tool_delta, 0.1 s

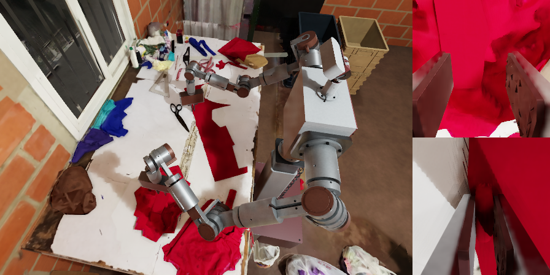R -91 1169 1006, 1 100 0, 97 -1 23, 9. L -212 1044 378, 0 100 0, 98 0 -22, 30. Camera 1183, 0 83 55, 100 0 0

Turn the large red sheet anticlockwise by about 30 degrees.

R491477498500500492491 L500500500500500500499
